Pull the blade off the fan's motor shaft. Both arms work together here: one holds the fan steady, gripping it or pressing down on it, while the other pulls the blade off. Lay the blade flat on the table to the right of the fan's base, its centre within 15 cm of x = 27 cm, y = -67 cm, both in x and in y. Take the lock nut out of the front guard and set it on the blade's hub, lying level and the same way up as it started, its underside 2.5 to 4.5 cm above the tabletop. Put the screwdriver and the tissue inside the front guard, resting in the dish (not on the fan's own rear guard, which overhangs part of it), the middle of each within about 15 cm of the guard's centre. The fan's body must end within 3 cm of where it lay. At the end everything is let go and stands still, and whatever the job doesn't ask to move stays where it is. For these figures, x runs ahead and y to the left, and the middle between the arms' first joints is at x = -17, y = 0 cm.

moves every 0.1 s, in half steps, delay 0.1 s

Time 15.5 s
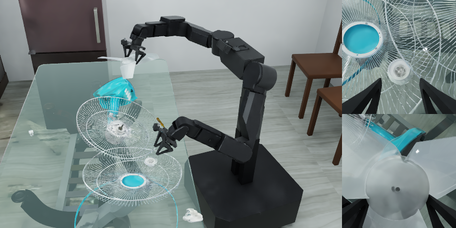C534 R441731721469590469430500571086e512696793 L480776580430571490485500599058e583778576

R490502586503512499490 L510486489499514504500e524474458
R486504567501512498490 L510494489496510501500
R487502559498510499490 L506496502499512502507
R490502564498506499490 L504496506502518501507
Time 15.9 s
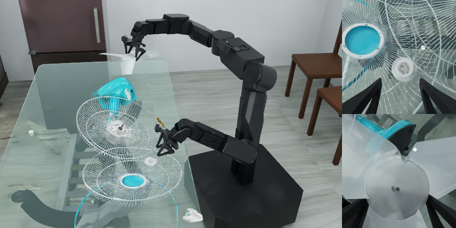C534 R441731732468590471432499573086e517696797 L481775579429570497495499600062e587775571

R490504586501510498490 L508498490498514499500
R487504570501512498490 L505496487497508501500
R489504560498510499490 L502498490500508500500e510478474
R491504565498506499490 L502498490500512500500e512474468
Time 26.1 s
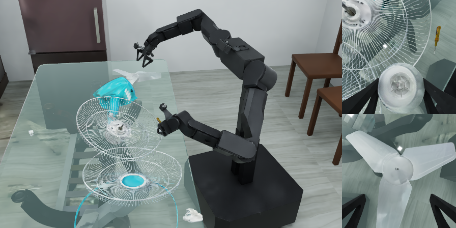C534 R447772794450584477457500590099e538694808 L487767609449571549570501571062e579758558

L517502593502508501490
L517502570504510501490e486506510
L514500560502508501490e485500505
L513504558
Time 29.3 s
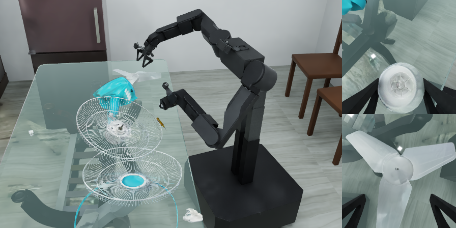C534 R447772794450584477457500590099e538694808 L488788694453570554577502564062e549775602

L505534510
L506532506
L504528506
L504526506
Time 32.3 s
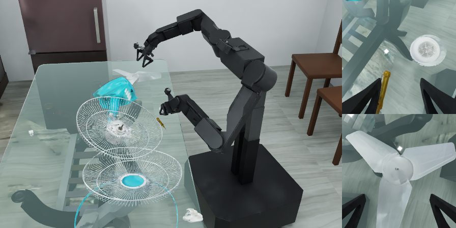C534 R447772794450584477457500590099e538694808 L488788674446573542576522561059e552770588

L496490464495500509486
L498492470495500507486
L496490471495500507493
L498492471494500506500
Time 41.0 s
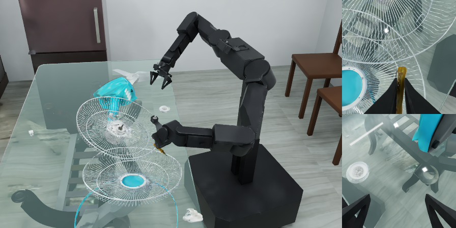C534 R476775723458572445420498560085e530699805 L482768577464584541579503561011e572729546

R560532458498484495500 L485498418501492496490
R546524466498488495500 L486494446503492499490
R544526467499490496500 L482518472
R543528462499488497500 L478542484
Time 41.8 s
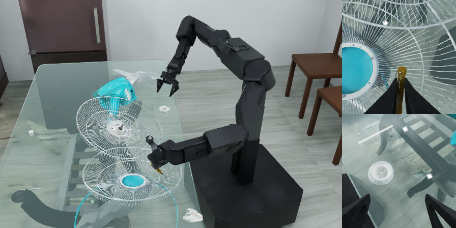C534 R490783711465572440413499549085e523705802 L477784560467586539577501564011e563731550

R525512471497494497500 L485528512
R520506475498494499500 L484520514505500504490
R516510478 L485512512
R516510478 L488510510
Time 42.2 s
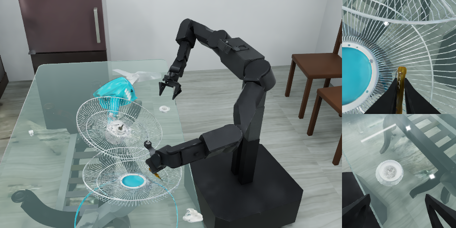C534 R491784708465571439413499548085e522708801 L476790560467586539577501564011e561732552

R516510478 L488506510
R519512482 L488504510
R519512482 L488504510
R521514482 L488504510
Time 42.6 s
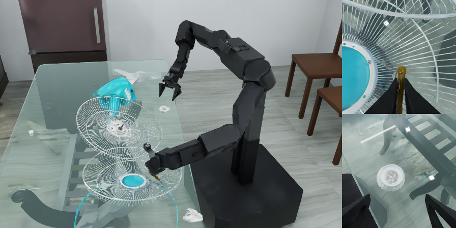C534 R491784705464570438412498548085e520710799 L475792561466585540577501564011e559733553

R523516485 L490508509
R523516489 L492504510502500501521
R522514493499496496500 L495504509502500501521e496494501
R519512494 L497502508502500501517e498494499
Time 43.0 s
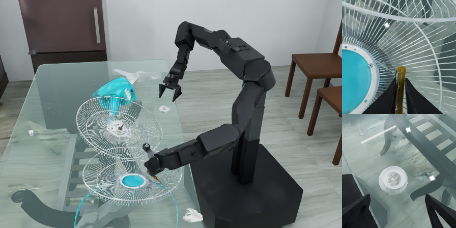C534 R491784703464570438412498548085e519712799 L474794562466585541577500564028e558733554

R518512496 L497494503
R518512496 L496490501
R518512496 L495492502
R514508497 L495490502
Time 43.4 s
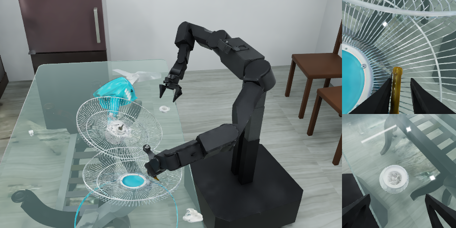C534 R492786703466571438412499548085e519712799 L474795562467585541577499564030e558733554

R508504496 L495492502
L496494501
L497496501
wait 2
L501472498499494502500
L504448495499488502500
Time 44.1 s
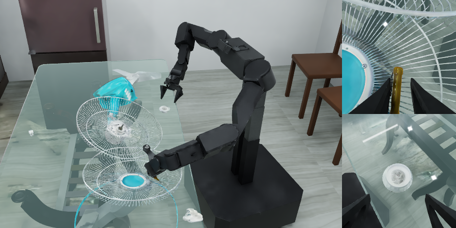C534 R493786703466571438412499547085e518713798 L473790562465585540574499567030e561733552

L522436480499490504500
L541446470499490502500
L545450465499488504500
L528466480499494504500
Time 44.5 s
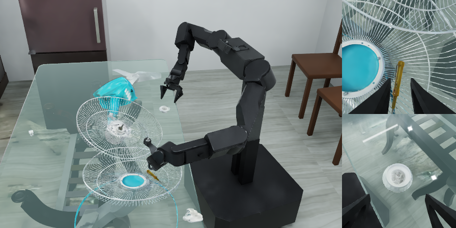C534 R493786703466571438412499547085e518713798 L478779556459583537567501574030e569732548

L532472482499496502510
L541470474501492503510
L556464456499490504506
L543474462499492502500
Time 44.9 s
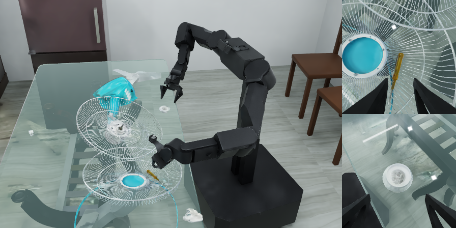C534 R493786703466571438412499547085e518713798 L485772550455582535562501578039e579729544

L539478469499494502508
L542474473501494503507
L557470453499490502500
L543476458499490502500
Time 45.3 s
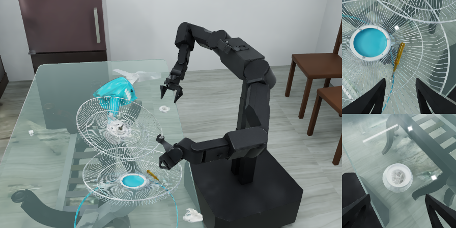C534 R493786703466571438412499547085e518713798 L493767544451581533557502582046e588727541

L539484463499492502507
L543486464501492503507
L556484446499488502505
L544486454499490502500
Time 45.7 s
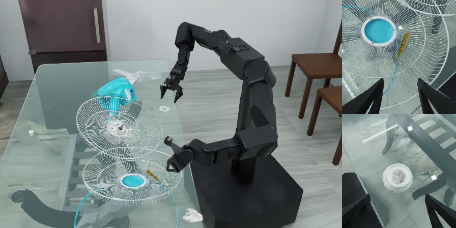C534 R493786703466571438412499547085e518713798 L501764535448580529552503586052e596724540

L538492459501492503507
L541498457503492503507
L555498437502486501500
L544498442501486498500e532496499
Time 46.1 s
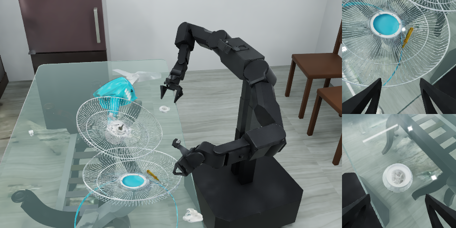C534 R493786703466571438412499547085e518713798 L507762530444578529549503587059e602722539

L542502443500488500507e525500501
L541504445503488503507
L554508428503484499500
L546504438501486498500
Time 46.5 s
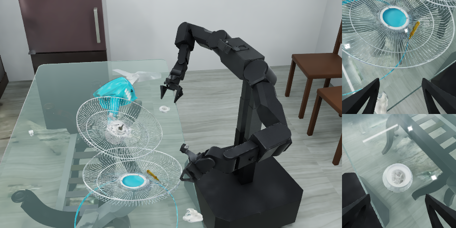C534 R493786703466571438412499547085e518713798 L514761521441576527544502590065e607721539

R498504495 L541506438500486500507
R494510487 L545512440502486501507
R493514483 L557512425502480501500
R493512491 L547508440501486498500
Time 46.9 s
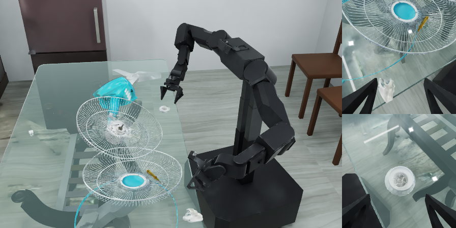C534 R494787699468569436411501545085e516715797 L521762510437575522536502593071e610719539

R489516496 L540526448502484501506
R482522496 L531544450503482503506
R481524489 L541560447506480500500
R487518495 L526538463504486501500
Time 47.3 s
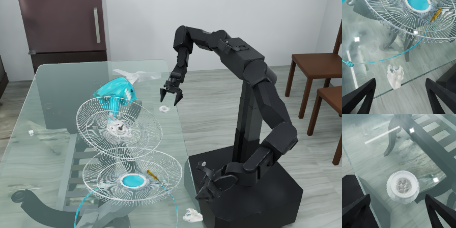C534 R493789696468569435411501545085e514718794 L528769500433573516526503597076e612720539

R485518499 L507548488504488501500
R484520498 L494560500504490501500
R483522494 L497570509505494498500
R486518497 L491554507506496502500
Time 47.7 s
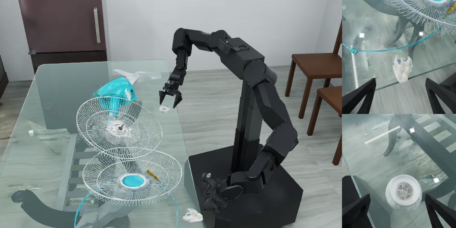C534 R492791694468569435411501545085e512721792 L527778499431571513520502598076e612723540

R487516502 L500542500504496501500
R487516502 L501534496503492499500
R487516502 L500534500503494499500
R487514502 L497530509
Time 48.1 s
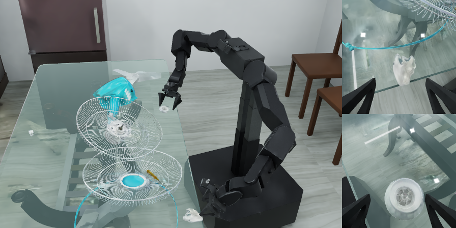C534 R491793692468569436411501545085e511723791 L527782498430570511517502599076e611726540

R486514503 L495528509
R489512502 L499528502503496499500
R489514502 L502528501503494499500
R489514502 L501530504
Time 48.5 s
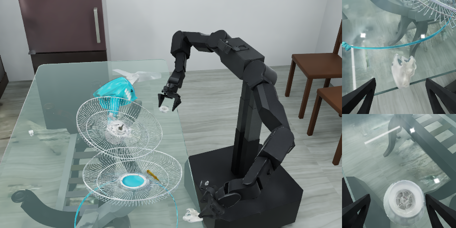C534 R490794692468569436411501545085e510724790 L527785497430570509515502599076e610727540

R490512505 L497522508
R489508507503504499460 L495516507
R490508509503504499460 L499510502
R490506509502504501460 L502510501
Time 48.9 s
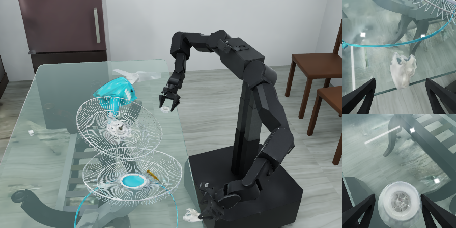C534 R490794691468569436411501546062e509724789 L526786498429570510515501599076e610728540

R490506509504504501460 L502510501
R493508508503502499460 L502510501
R494506506503502499460 L499508502
R491506507 L499506502
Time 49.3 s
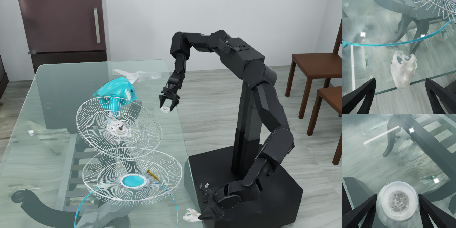C534 R490794691467569436411500546062e509724789 L526787498430570510515501599076e610728540

R494506506
R494506506
R494506506
R494506506
R494506506
R494506506
R494506506
R491482514
R488458521
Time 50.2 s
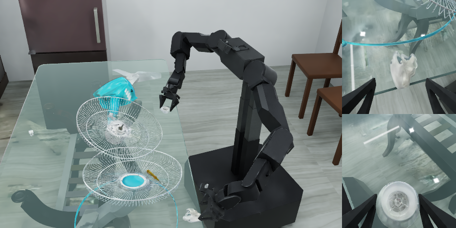C534 R490794692468571437411501546062e511722791 L526788498430570510514500599076e610728541

R481442540499504502490
R471434557498508506490
R464430557497510508490
R464440557495510507490
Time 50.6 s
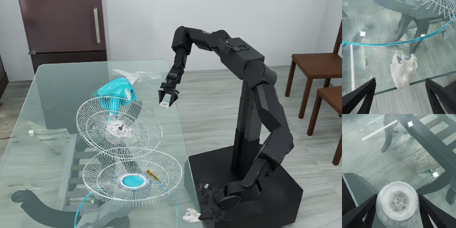C534 R487788704467573440414502550062e517714797 L526788498430570510514500599076e610728541

R466454560495510507490
R462466571500512506490
R465472551500510506490
R459472553499512508490
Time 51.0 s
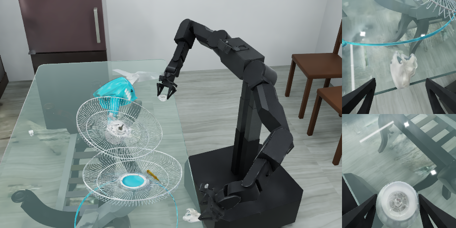C534 R484786714464573442416503555062e524706802 L526788498430570510514500599076e610728541

R461470556495512507490
R453470577499518508490
R459472560501514509490
R464474553500510506490
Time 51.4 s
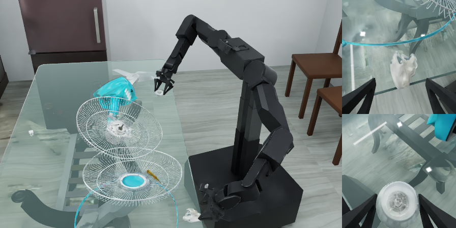C534 R479785725459573445421501561062e528701804 L526788498430570510514500599076e610728541

R463472557498510506490
R451470578499516508490
R457470559499512508490
R459472553499510508490 L492506504
